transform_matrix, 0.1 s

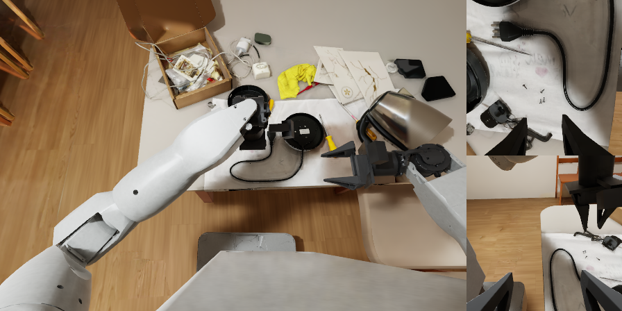R 329 -168 218, 0 97 -25, 100 0 -1, 60. L 431 9 152, 13 -11 -98, -99 -1 -13, 30. Base. Head 0 70. Camera 161 61 770, 34 1 -94, 1 -100 -1
right matrix: 0.006 1.000 -0.003 0.329 0.250 0.001 0.968 -0.168 0.968 -0.006 -0.250 0.218; gripper: 0.060
left matrix: -0.007 -0.991 0.135 0.431 -0.994 -0.008 -0.113 0.009 0.113 -0.135 -0.984 0.152; gripper: 0.030
base: 0.000 0.000 0.000
head: 0.000 1.230

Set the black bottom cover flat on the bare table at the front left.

right matrix: 0.006 1.000 -0.002 0.329 0.250 0.001 0.968 -0.168 0.968 -0.006 -0.250 0.218
left matrix: -0.010 -0.991 0.136 0.431 -0.994 -0.005 -0.112 0.009 0.112 -0.137 -0.984 0.153; gripper: 0.029
base: 0.010 0.000 0.000
